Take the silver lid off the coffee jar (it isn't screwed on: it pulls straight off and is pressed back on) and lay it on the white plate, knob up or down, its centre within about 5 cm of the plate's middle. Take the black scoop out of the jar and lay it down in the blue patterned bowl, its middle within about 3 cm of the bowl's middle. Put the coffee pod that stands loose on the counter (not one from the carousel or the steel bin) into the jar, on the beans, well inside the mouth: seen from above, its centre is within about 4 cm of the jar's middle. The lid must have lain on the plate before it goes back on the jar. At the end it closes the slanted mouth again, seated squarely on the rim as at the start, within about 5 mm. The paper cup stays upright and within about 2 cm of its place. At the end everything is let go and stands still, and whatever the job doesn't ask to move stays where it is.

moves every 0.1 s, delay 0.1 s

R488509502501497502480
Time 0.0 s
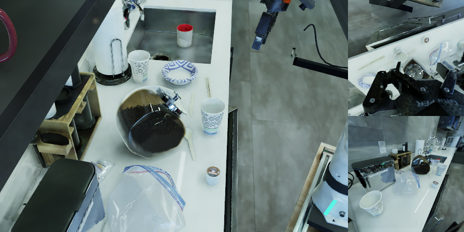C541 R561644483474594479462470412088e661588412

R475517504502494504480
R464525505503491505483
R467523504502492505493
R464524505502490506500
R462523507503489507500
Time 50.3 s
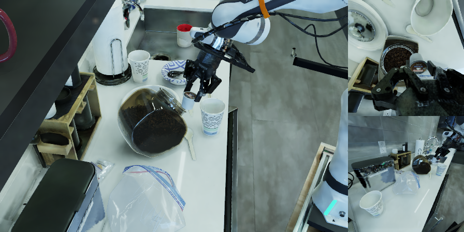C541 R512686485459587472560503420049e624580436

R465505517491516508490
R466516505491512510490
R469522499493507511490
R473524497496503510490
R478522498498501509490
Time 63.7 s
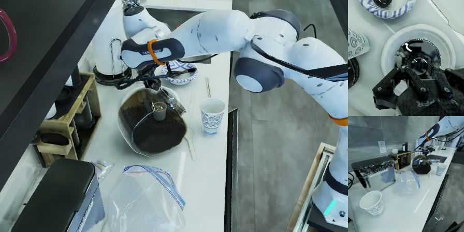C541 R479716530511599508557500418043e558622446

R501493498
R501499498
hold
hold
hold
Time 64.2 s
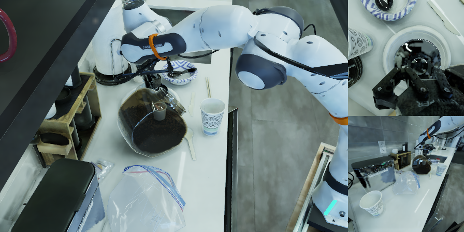C541 R480714529512599507557499418043e559620446

hold
hold
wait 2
R513485503497502506490
R528470506493502512490
R546456507491503516490
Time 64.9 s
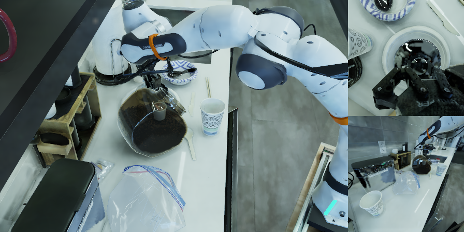C541 R481713530511599507556500417043e562616446

R559447505489502518490
R567444494488501519490
R568446484488500520490
R563451467488500521490
R557455455488500522490
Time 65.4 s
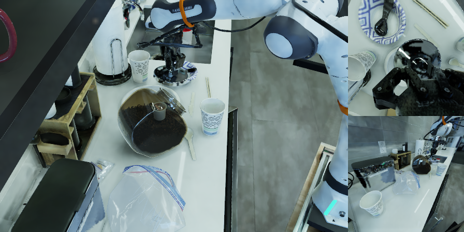C541 R503693533495600496552499415043e581598445

R542465446489500521490
R528473441490500520490
R518480440491500518490
R509488454494499514490
R500493455495500514490
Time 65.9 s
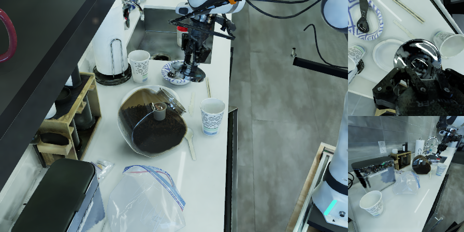C541 R515682516478596485552498414043e605584440

R493497456495501514490
R489498455495502514490
R490499461495502513490
R489500467495503512490
R489501474495503512490
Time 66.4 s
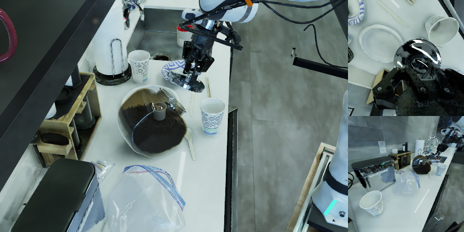C541 R513682501468592479552499415043e615581438

R489502480496503511490
R490503484497502510490
R491503488498502510490
R492502491498501509490
R492501492499501509490
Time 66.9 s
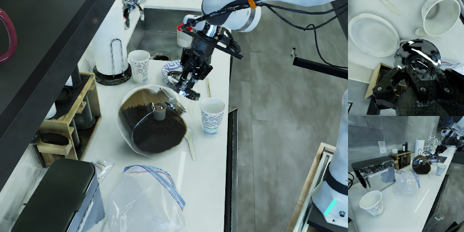C541 R510684494461589475550498413043e618580437

R493500494499501508490
R493500494499501508490
R494500495499501508490
R495500497500501507490
R496499500501501506490
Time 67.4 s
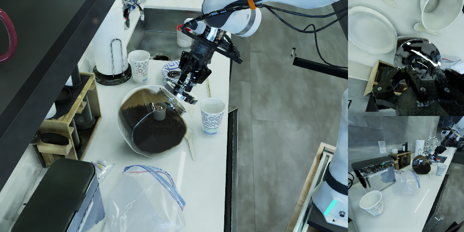C541 R508684491457586473549497413043e618580437

R497498501501501505490
R497498502501501505490
R497498502501501505490
R497498503501501505490
R499499502501500504490
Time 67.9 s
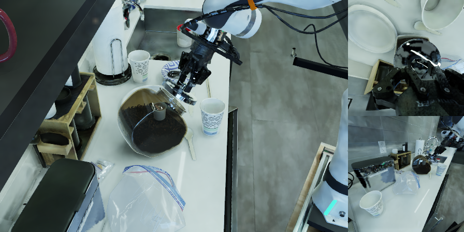C541 R507684491455586474549499413043e619580437

hold
hold
hold
hold
hold
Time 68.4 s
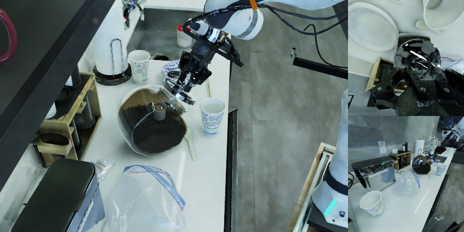C541 R507684491453585474549501413043e620580437

hold
hold
hold
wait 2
R495506498
R491511496
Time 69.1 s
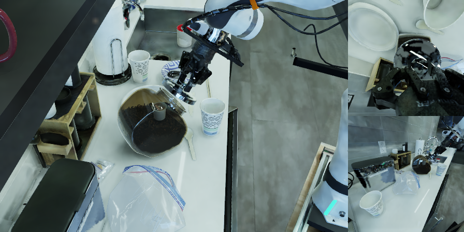C541 R507684491453584474549501413043e619580437

R491511496
R490514498
R490515499
R490514500
R490513500
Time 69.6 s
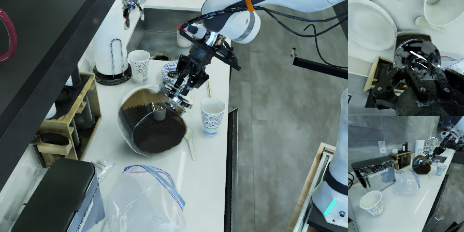C541 R505686489452584473549500413043e617580437

R492511501
R492509500
R493510500
R493511500
R493510500
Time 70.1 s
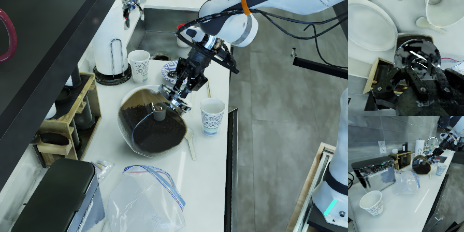C541 R504689489453584474549500413043e615581437

R494511500
R495513500
R496512500
R497512500
R497512500
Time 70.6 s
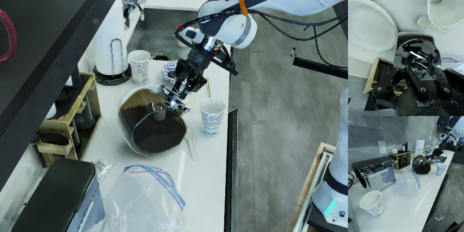C541 R503690489452583474549501413043e614581437

R497512501
R498512501
R498512501
R498511501
R498509500
R498507500
R499504500
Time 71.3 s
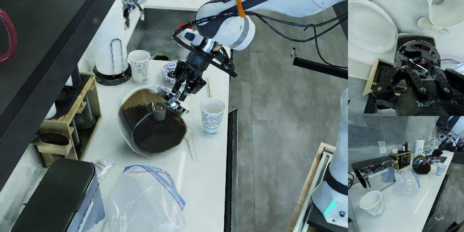C541 R503692489453584474549501413043e612581437

R500502501
hold
hold
R501500500500500500519
R501500500500500500519
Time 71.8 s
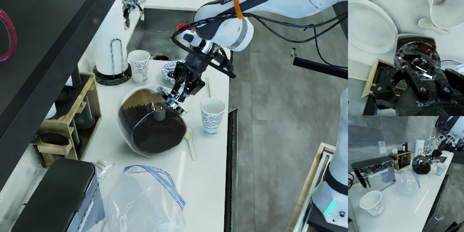C541 R502692489453585474549501413043e611581437

R501500500500500500519
R501498501500500500512
R500494502
R500491502
R500491502
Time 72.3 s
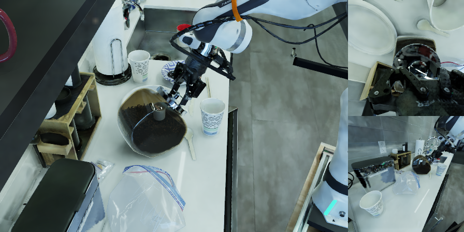C541 R503694489455585474549500413062e610581437

R501492501
R502493500
R502495499
R503497498
R503499497
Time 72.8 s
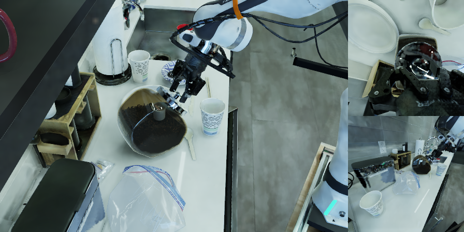C541 R502692490453585475549501413062e612581437

R512480502
R522461507
R525440509
R524425509
R517441504497502500500
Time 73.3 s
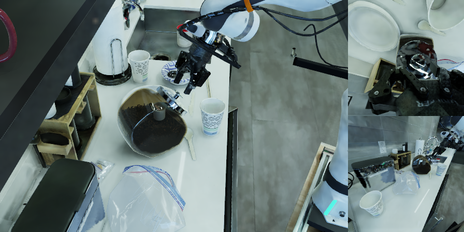C541 R507680493454585475550502414062e619580436

R510464500
R504488497
R500503498499501497500
R499509498500501496500
R498508500500501497500
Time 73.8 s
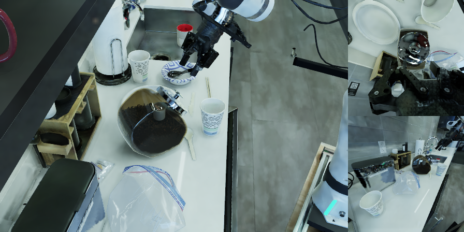C541 R510670493452584474550501413062e629580436

R498506501
R498502502
R498499502
R498497503
R498496502
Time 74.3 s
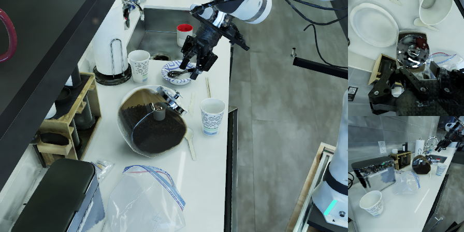C541 R510672493454585474549500413062e627580436

R498497502
R499498501
hold
hold
hold
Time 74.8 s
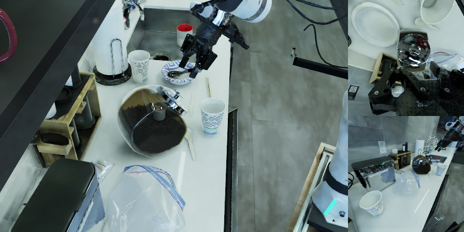C541 R510671493453585474549500413062e627580436

hold
hold
hold
hold
hold
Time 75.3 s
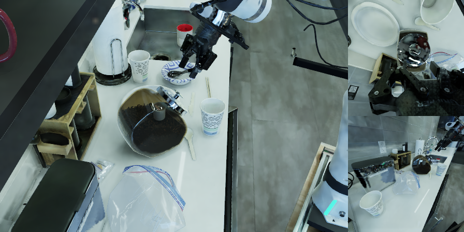C541 R510671493453585474549500413062e627580436

hold
hold
hold
hold
hold
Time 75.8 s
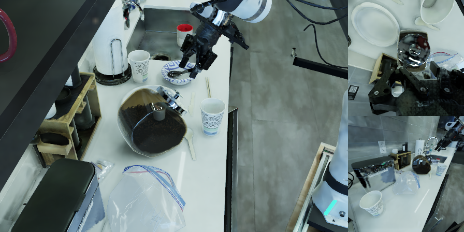C541 R510671493453585474549500413062e627580436

done
